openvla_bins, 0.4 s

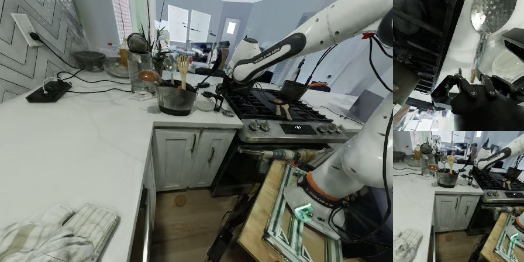R 166 -240 844, -22 49 84, -86 32 -41, 44. Camera 379, 16 -77 -63

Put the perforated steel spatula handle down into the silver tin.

95 109 151 114 119 130 134
